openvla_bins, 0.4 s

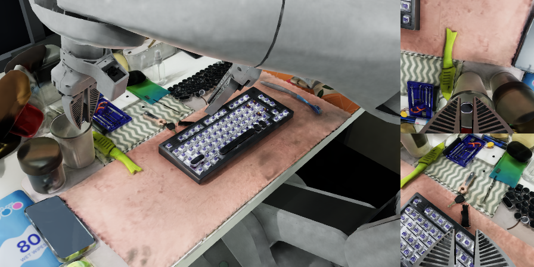R 28 -69 1060, -50 61 61, 16 -63 76, 30. L -247 -29 926, -21 60 77, -58 56 -59, 18. Camera 723, 0 -75 -67

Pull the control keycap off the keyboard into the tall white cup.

120 129 129 126 145 120 66 113 126 131 132 125 129 27
